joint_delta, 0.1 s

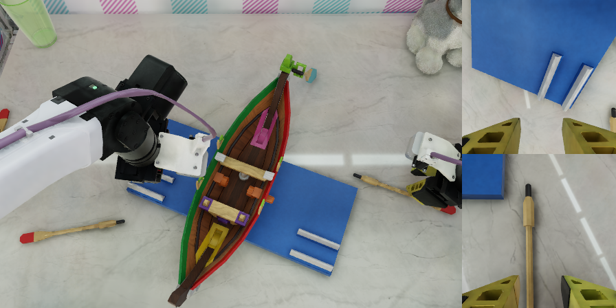R joints -18 96 51 -38 -34 -84, 304 -310 49, 27 49 -83, 92 -39 7, 30. L joints -31 95 71 -54 -11 66, 313 155 117, 28 5 -96, -96 11 -27, 30. Camera 12 2 714, 46 3 -89, 1 -100 -2

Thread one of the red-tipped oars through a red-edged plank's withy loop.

R513530520463522499501 L596405381490551563499
